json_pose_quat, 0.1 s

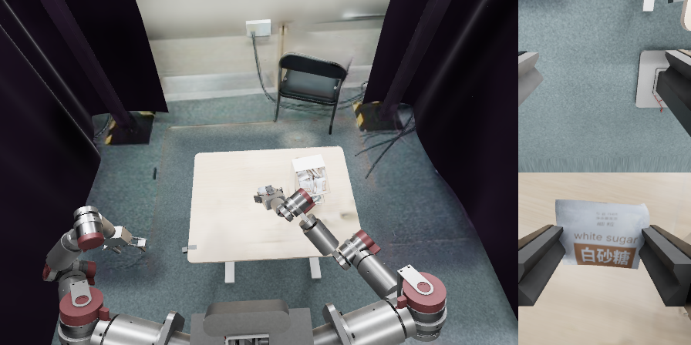R 574 -61 165, 65 16 -75, 26 -97 2, 53. L 318 466 219, 1 -2 -100, 2 -100 2, 82. Camera -84 -30 1398, 53 0 -85, -4 -100 -2
{"right": {"position": [0.574, -0.061, 0.165], "rotation": [0.038, -0.926, -0.126, -0.353], "gripper": 0.053}, "left": {"position": [0.318, 0.466, 0.219], "rotation": [0.009, 1.000, 0.008, 0.007], "gripper": 0.082}}

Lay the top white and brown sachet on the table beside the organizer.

{"right": {"position": [0.582, -0.062, 0.107], "rotation": [0.052, -0.920, -0.139, -0.362], "gripper": 0.048}, "left": {"rotation": [0.009, 1.000, 0.008, 0.006]}}
